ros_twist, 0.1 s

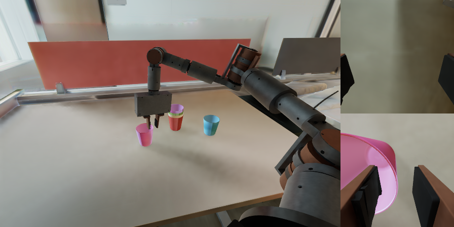R 654 -332 89, 0 9 -100, -19 -98 -9, 28. L 440 501 -473, 40 9 -91, 1 -100 -9, 72. Base. Head -36 29. Camera 129 -41 476, 70 -52 -49, -59 -81 0

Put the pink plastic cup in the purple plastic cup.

right_twist: {linear: {x: 0.000, y: 0.000, z: 0.000}, angular: {x: 0.00, y: 0.00, z: 0.00}}
right_gripper: {position: 0.022}
left_twist: {linear: {x: 0.000, y: 0.000, z: 0.000}, angular: {x: 0.00, y: 0.00, z: 0.00}}
left_gripper: {position: 0.071}
cmd_vel: {linear: {x: 0.000, y: 0.000}, angular: {z: 0.00}}
head: {pan: 0.00, tilt: 0.00}
